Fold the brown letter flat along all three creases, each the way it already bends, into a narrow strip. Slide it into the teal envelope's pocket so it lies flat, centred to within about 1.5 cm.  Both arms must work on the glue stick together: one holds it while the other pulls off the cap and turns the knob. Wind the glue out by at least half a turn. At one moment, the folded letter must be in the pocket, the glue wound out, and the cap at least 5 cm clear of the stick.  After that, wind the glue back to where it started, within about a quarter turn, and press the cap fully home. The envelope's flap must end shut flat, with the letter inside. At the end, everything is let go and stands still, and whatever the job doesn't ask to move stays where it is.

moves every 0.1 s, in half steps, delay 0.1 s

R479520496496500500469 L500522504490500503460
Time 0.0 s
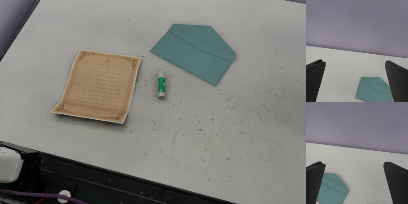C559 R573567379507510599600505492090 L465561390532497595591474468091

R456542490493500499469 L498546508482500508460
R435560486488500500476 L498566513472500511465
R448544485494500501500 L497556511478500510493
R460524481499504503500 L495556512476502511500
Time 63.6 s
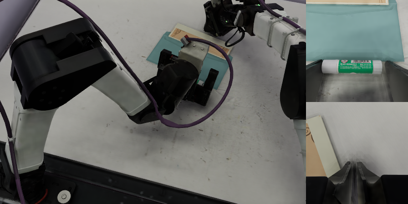C559 R541671423451559564576493564004 L528669376544538581588500453090

R502518495 L495512498
R502516495 L495512498
R502516495 L495512498
R502516495 L495510498
R502516495 L495512498
R502516495 L495512498
R502516495 L495512498
R500516496 L495512498
R500514496 L495510498
R500514496 L495510498
R496512484 L495510498
R489508472494500497500 L495510498
R484508459490502494500 L495510498
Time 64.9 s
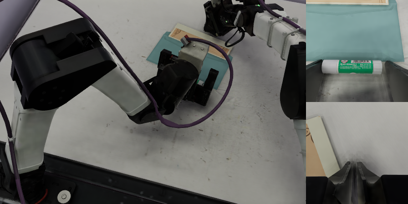C559 R541671423451558565577492564004 L528669376544538581588500453090

R480508445483502491500 L495512498
R473508432480502488500 L495512498
R467508425475500489500 L495512498
R463508418474500490500 L495510498
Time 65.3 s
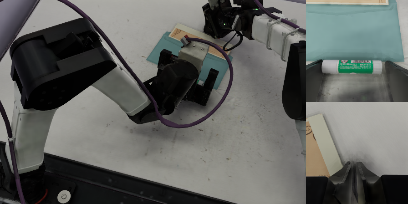C559 R540671420455560566578489562004 L528669376544538581588500453090

R459508415472498491500 L495510498
R456510410472498491500 L495510498
R448508403468496493500 L495512498
R437508391468492495500 L495510498
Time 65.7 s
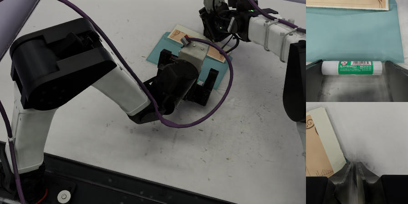C559 R541671417464564567580485558004 L528669376544538581588500453090

R422508381468488500500 L495510498
R420510387468486504500 L495512498
R412512384468484509500 L495512498
R428510405474488507500 L495512498
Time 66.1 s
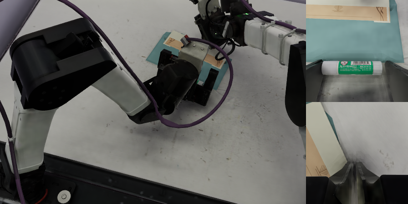C559 R535671408465569563579485560004 L528669376544538581588500453090

R448512415476492507500 L495510498
R457510428478492506500 L495510498
R460510433480492505500 L495510498
R460510433480492505500 L495512498
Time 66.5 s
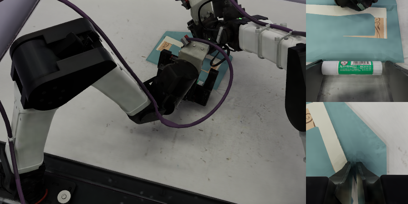C559 R533671404464570562579487560004 L528669376544538581588500453090

R459510431480492505500 L495512498
R458510429481492504500 L495510498
R459512431481492504500 L495510498
R458510429481492504500 L495512498
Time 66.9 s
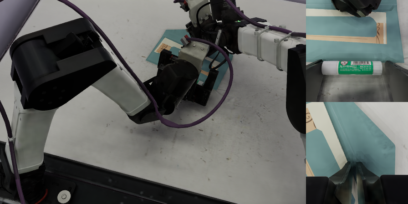C559 R531671402464569563579487560004 L528669376544538581588500453090

R459510431479492503500 L495512498
R460510433477492504500 L495510498
R461510435477490504500 L495510498
R461510435477490504500 L495510498
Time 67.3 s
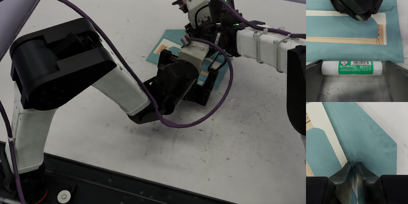C559 R531671401465569564580486559004 L528669376544538581588500453090

R461510435477490504500 L495510498
R462510436478490506500 L495512498
R462510436478490506500 L495510498
R462510436476488507500 L495510498
R462510436475488505500 L495510498
R462510436477488504500 L495510498
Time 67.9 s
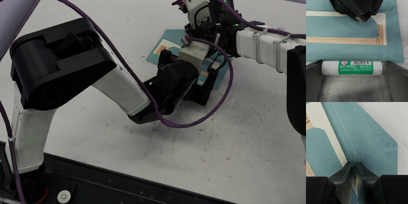C559 R531671401465569564580486558004 L528669376544538581588500453090

R477506463477488504500 L495510498
R491502489477488504500 L495510498
R501500511478488506500 L495512498
R498472522486488508500 L495510498
R493438529500488509500 L495510498
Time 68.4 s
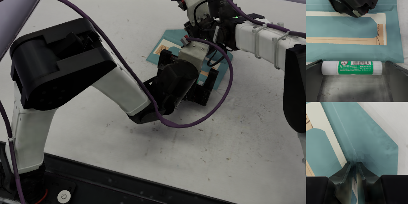C559 R531671403464573557579491561004 L528669376544538581588500453090

R482448521511484519500 L495512498
R471460518522478531500 L495510498
R446464530525478532500 L495512498
R429464540524480526500 L495510498
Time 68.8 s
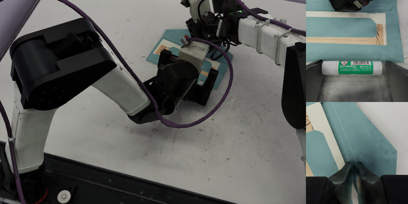C559 R530671404455569556576497565004 L528669376544538581588500453090

R428466543520486519500 L495510498
R422468541517488514500 L495512498
R425472533511490512500 L495512498
R428474527510492510500 L495512498
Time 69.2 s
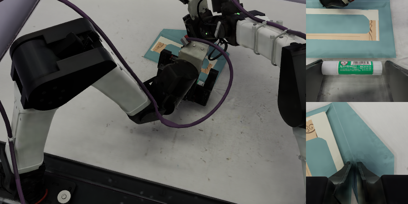C559 R525671409451565558575496566004 L528669376544538581588500453090

R436476520508492509500 L495512498
R447476512504494507500 L495510498
R453478510504494507500 L495510498
R458484507503494505500 L495512498
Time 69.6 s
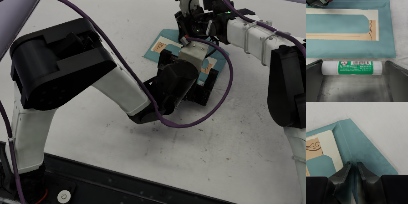C559 R520671412450563559574497567004 L528669376544538581588500453090

R461488504503496505500 L495510498
R463494503503496505500 L495510498
R464496502503496505500 L495512498
R464496502503494505500 L495512498
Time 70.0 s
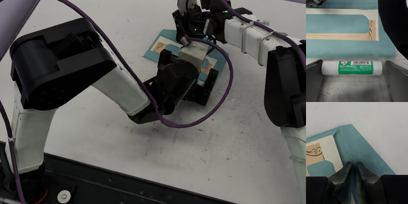C559 R519671413449563559574497567004 L528669376544538581588500453090

R464494502505494504500 L495510498
R465494499504494503500 L495512498
R467496498502494503500 L495510498
R467496498502494503500 L495512498
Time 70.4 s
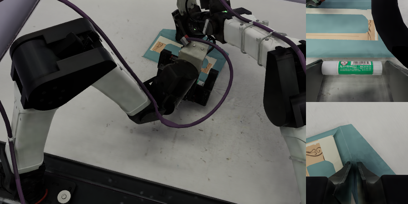C559 R519671413449563559574497567004 L528669376544538581588500453090

R471496498502494503500 L495510498
R475496496 L495510498
R479496496 L495510498
R483496494 L495512498
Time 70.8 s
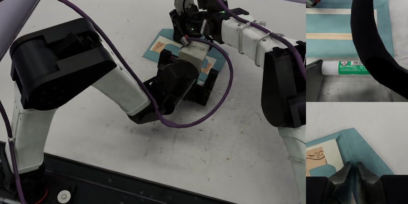C559 R516671413448562559573496568004 L528669376544538581588500453090

R488496495 L495510498
R495496496 L495512498
L495512498
R502496499 L495510498
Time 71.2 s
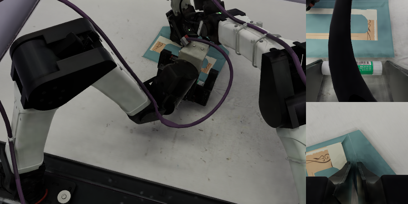C559 R515671413448562559573496568004 L528669376544538581588500453090

L495512498
L495510498
R502496499 L495512498
R504498500 L495512498
